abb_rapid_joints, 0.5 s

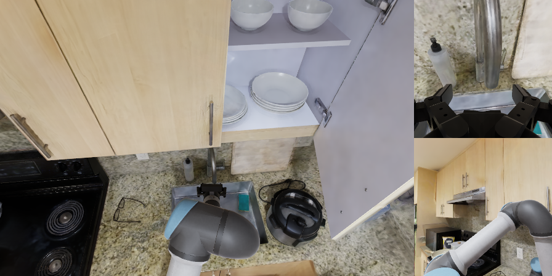R joints -198 -34 109 -222 -76 -9, 734 -41 396, 85 -3 -53, -4 -100 0, 85. Camera 153 -6 1432, 66 -1 -75, -2 -100 0
MoveAbsJ [-198.4,-33.5,108.8,-222.2,-76.3,-9.1], vmax, fine, tool0;
g_MoveTo 84.9;

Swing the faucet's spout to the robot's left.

MoveAbsJ [-194.9,-32.1,103.4,-219.1,-80.8,-5.8], vmax, fine, tool0;
